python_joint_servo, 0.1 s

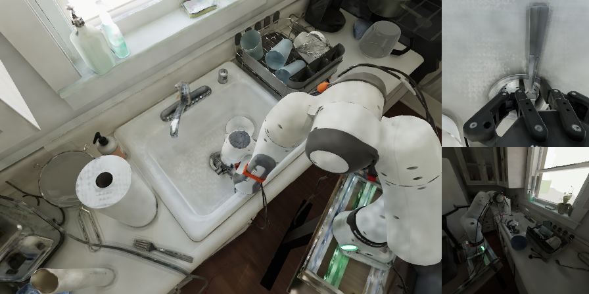R joints 5 40 -3 -130 -3 179 20, 536 11 -179, 15 -4 -99, 24 97 0, 27. Camera 335 373 835, 24 -39 -89, -84 -55 1
arm.servo_j([0.082, 0.697, -0.055, -2.276, -0.047, 3.132, 0.346])
arm.gripper.move(0.027)

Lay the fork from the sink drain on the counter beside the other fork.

arm.servo_j([0.077, 0.711, -0.052, -2.266, -0.049, 3.134, 0.342])
